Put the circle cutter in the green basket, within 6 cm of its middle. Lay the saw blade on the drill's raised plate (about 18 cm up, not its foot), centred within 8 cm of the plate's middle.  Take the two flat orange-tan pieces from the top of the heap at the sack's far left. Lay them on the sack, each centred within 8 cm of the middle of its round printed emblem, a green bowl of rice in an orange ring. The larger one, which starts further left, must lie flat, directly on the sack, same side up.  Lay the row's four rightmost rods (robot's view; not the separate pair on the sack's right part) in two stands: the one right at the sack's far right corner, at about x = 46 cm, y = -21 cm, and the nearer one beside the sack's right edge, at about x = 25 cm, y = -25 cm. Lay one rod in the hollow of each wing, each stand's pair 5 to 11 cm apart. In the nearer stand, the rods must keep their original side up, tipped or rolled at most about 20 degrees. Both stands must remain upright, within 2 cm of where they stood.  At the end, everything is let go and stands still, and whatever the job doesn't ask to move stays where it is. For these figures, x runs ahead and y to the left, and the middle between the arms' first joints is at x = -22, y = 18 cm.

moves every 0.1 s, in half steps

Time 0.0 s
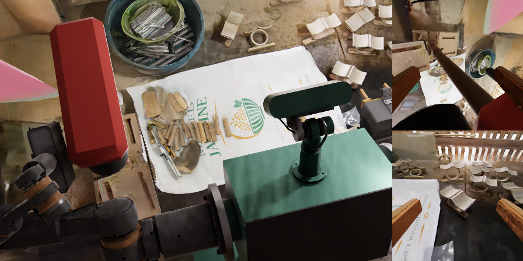C569 R643836416478538590597498524072e677816276 L425759339494588548475452584072e376741275

R487510501497500503500e495504505
R454532510491498512500e486520523
R400560513480496524500e468536546
R345578512468494531500e450550570
R293582504461488536500e435556591
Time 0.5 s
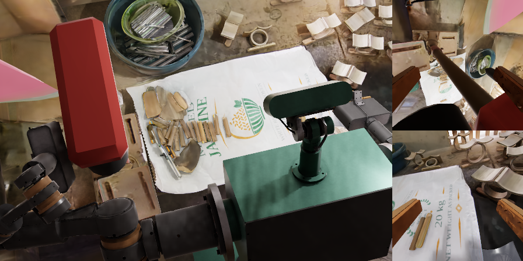C569 R616851416465550579594524526072e668823287 L425759340494588548475453584072e376741275

R253574490457484535500e420554608
R231562472452480528500e408546626
R227544453451474515500e400534641
R247526439456474502500e395516647
R284516432464476485500e393496645
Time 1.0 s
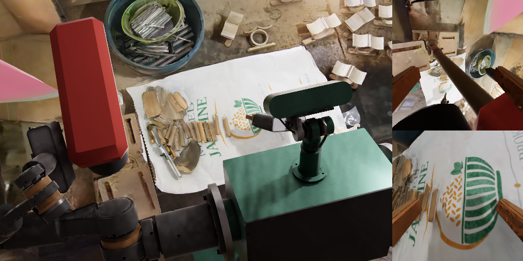C569 R547866401445573541583549525072e643831320 L425759340494588548475453584072e376741275

R336512436474480471500e394478641
R387506456487486462500e401462630
R436502483498494456500e408450616
R475494510509504455500e419444598
R501484531516510459500e431442582
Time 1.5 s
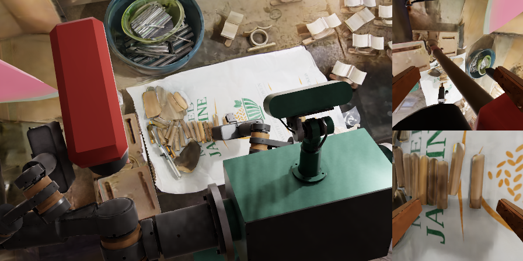C569 R526868391474591531595518525072e619821349 L425759340494588548475453584072e376741275

R512478542519510465500e446448563
R516478543517510473500e461458544
R511482531512508486500e477474527
R506490518505504495500e493490513
R505496512
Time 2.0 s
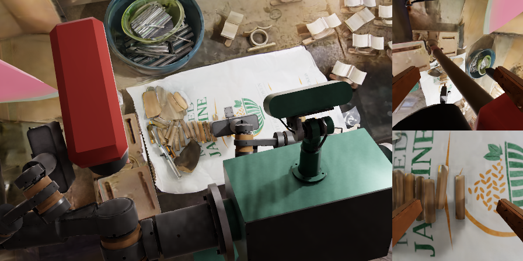C569 R528865396491591540598501521072e611814357 L425759340494588548475453584072e376741275

R503498511
R503498511
R504498509
R502500507
R501500504
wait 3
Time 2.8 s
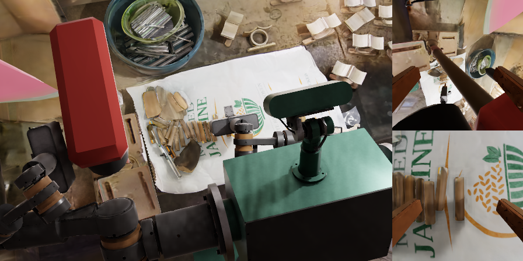C569 R528865397491591541598500520072e611813358 L425759340494588548475453584072e376741275

R501512502500500500460
R501522504500498500460
R503526505500498500466
R503526505500500500478e500510473
R503526503500500500489e497512468
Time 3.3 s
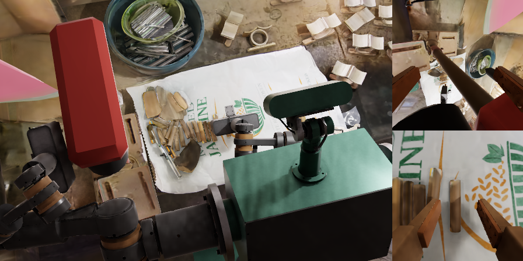C569 R530869400492590542598500521034e611815356 L425759340494588548475453584072e376741275

R502528499
R501526502
R503526505
R501528502
R502528500e495504478
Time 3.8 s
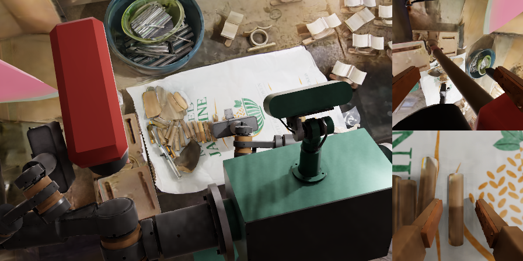C569 R530877400491591541598500521031e612816353 L425759340494588548475453584072e376741275

R502518499e495504476
R499506494
hold
R500500498500500500479
R500502498500500500479
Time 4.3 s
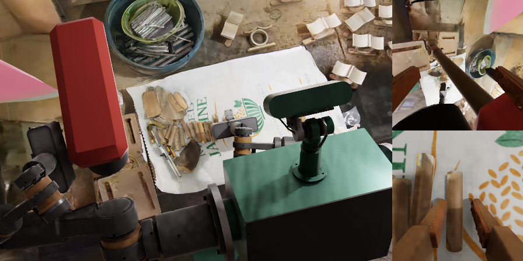C569 R529878400491591542598500521022e611816351 L425759340494588548475453584072e376741275

R500502500500500500487
hold
hold
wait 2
R508456502
R515412506
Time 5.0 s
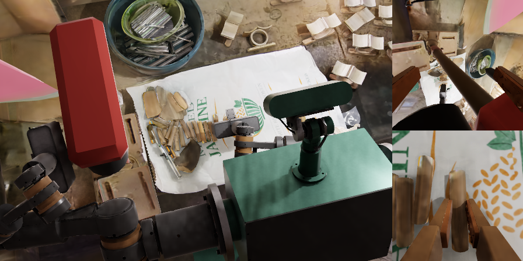C569 R531872399491591541598500521012e612817351 L425759340494588548475453584072e376741275

R531404516
R550412522e519512505
R533452516e510508494
R505490503
hold
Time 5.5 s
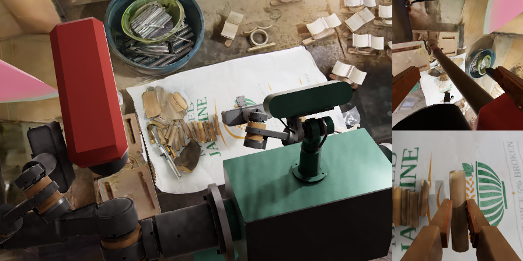C569 R538858403491591541598500521012e615818353 L425759340494588548475453584072e376741275

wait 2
R510498509498502500500e504502501
R536496531498508501500e514508503
R570494560497516503500e532516506
R611494584497524503500e546522505
R651494600497532503500e557528503
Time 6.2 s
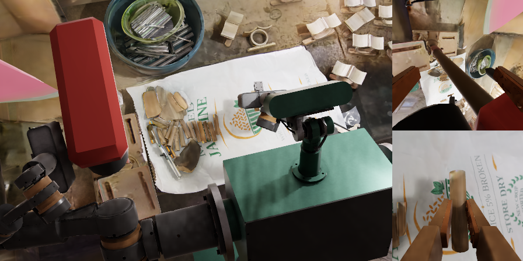C569 R556857418494591540600503507012e622822353 L425759340494588548475453584072e376741275

R687494605497538503500e563528503
R717494600500542502500e568528500
R737492584500544500500e569526496
R743492560500544498500e565522495
R732490537501542496500e559518494
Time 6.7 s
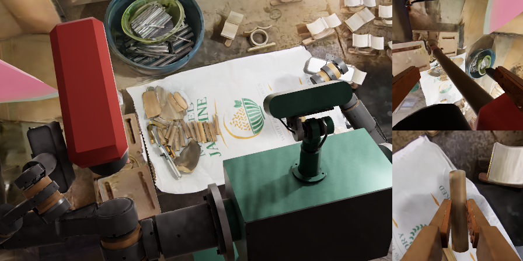C569 R615854440510591539595503469012e638828353 L425759340494588548475453584072e376741275

R701490518501536496500e549514493
R653490504501528496500e538510495
R591494497500516498500e523506497
R535498498500506500500e509502498
R506500499
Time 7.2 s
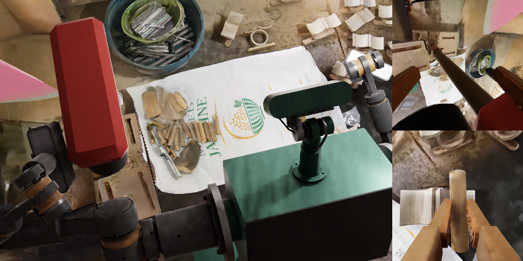C569 R643853441519591537588500453012e646831352 L425759340494588548475453584072e376741275

hold
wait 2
R500512498
R499524498
R499530496500502500500
R499530494
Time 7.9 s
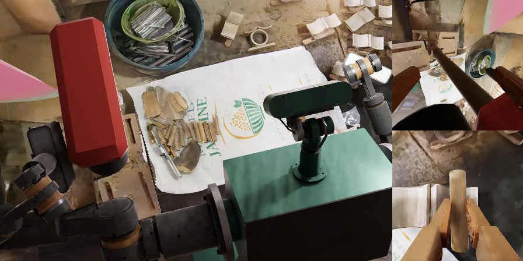C569 R643857440519591537588501453012e646831350 L425759340494588548475453584072e376741275

R501518496
R500506498498502500508
R500500500500502500508
R500500500500500500505
hold
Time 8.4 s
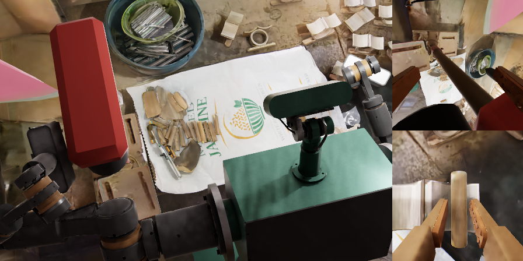C569 R643859440520591537588500452020e647832348 L425759340494588548475453584072e376741275

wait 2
R494464499
R490430498
R467426498502500500509
R447438491502500500509
R463466493
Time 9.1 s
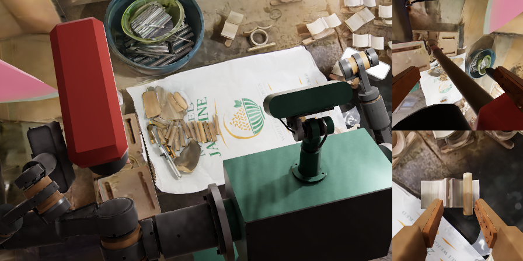C569 R637846438520591536588500452029e641829355 L425759340494588548475453584072e376741275

R488490499
hold
hold
R485502503500496500500e498498501
R438510508500488500500e487496503
R378520512500478502500e472490506
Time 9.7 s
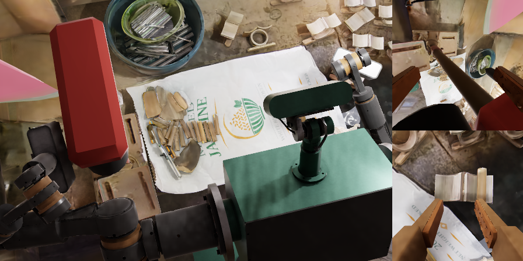C569 R627846439517591538590500457029e637828355 L425759340494588548475453584072e376741275

R324528505499470504500e457484506
R285536487500464502500e446480503
R262544463500460502500e438474502
R258550438500460502500e434470501
R270552414498464500500e430466500
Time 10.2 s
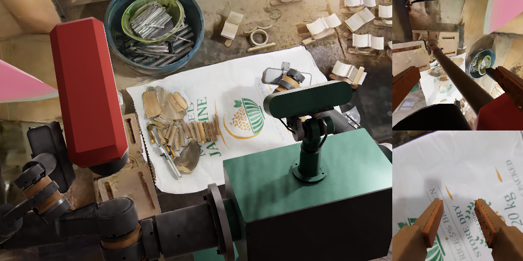C569 R568858430501592540599503489029e623821356 L425759340494588548475453584072e376741275

R293554401499468498500e429462495
R327554399500472498500e432462492
R364552406501478496500e439464487
R397546422503484495500e445466489
R426534441505490497500e455470489
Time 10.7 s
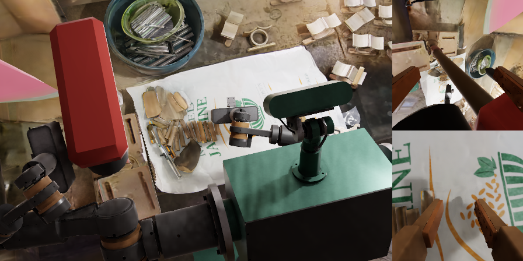C569 R531870407495592540600501509029e607813354 L425759340494588548475453584072e376741275

R454524460503494497500e467478490
R477514478e481486493
R491504494e492494498
hold
hold
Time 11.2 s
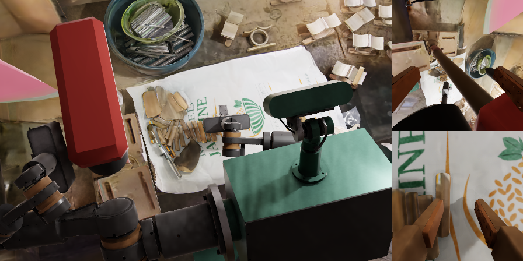C569 R524874402496591541599500511029e603810353 L425759340494588548475453584072e376741275

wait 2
R500506502
R500512502
R501514504
R501514504
R500512502e496504483
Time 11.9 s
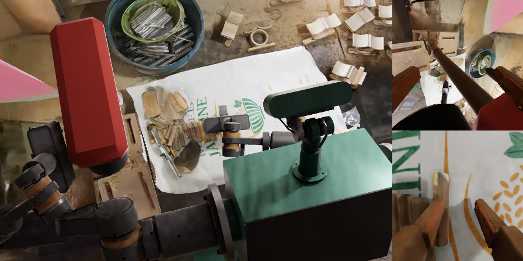C569 R524876403495591542599500511029e603810352 L425759340494588548475453584072e376741275

R500510500e495504478
R501508494
R502504499
R510502500
R518502500
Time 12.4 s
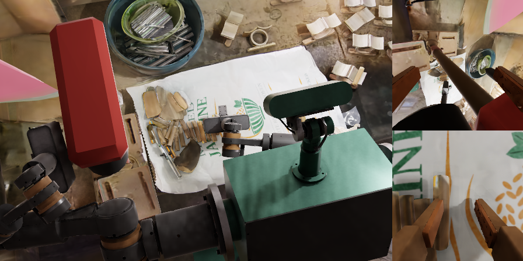C569 R524877403494591542599501512029e603811350 L425759340494588548475453584072e376741275

R522502503
R522502503
R516502502e512514484
R508500500e502508482
R503498497
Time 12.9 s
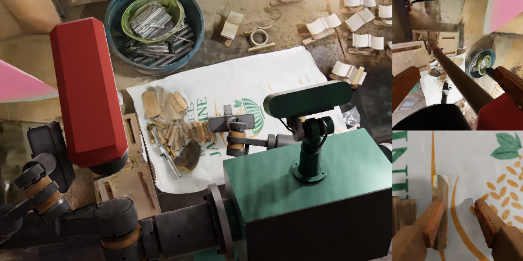C569 R528877404494591542599501511029e605813348 L425759340494588548475453584072e376741275

R500490498
R498482500
R477472494
R458468488
R469478493
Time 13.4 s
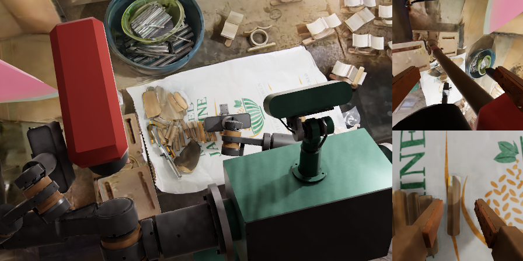C569 R525872402496591541599500511029e602811348 L425759340494588548475453584072e376741275

R492492500e490496489
Re498502489
R499502496
hold
hold
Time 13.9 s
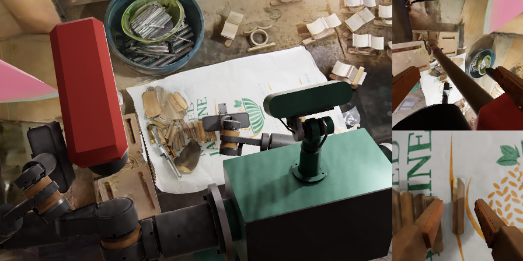C569 R524871402495591541599500511029e600810347 L425759340494588548475453584072e376741275

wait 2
R502512499
R503524497
R503528495500502500500
R503520497
R500520498
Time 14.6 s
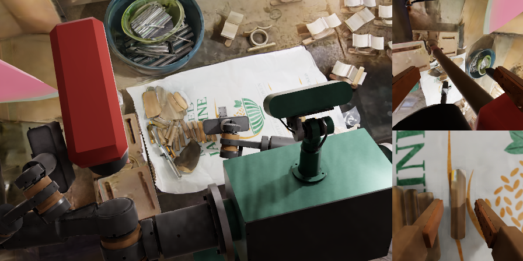C569 R524876401495591541599500511029e601810346 L425759340494588548475453584072e376741275

R500524500
R500516500
R500504500e495500486
Re495500486
R501502496500500500480
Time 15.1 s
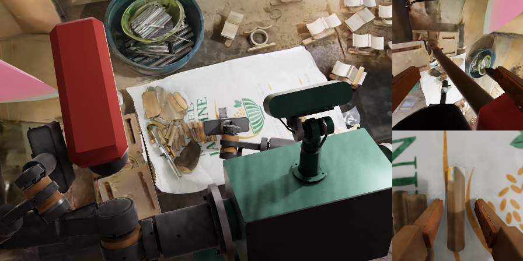C569 R524879402496591542599500510029e600810344 L425759340494588548475453584072e376741275

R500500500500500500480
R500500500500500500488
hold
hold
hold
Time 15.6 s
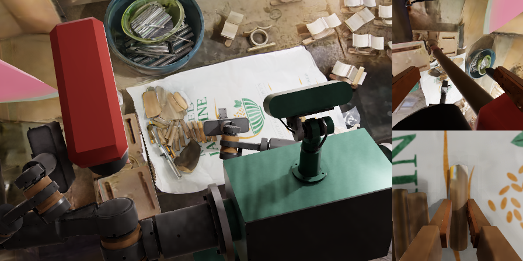C569 R524879401496591542599500511013e601810344 L425759340494588548475453584072e376741275

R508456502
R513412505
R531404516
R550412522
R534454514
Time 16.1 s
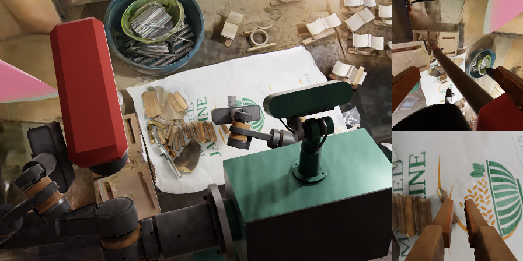C569 R531859404495591542599500511010e604813346 L425759340494588548475453584072e376741275

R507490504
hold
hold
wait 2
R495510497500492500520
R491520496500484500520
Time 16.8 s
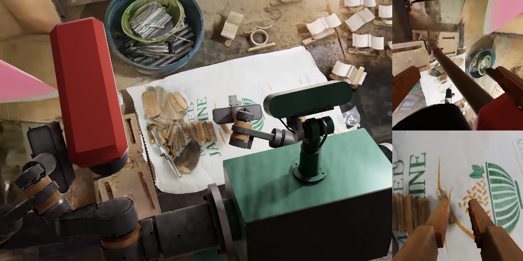C569 R531860404494591541599500515023e606814346 L425759340494588548475453584072e376741275

R493524496500482500512
R493520496500486500500
R493518496500488500500
R493518496500488500500
R495516497500488500500e503506486
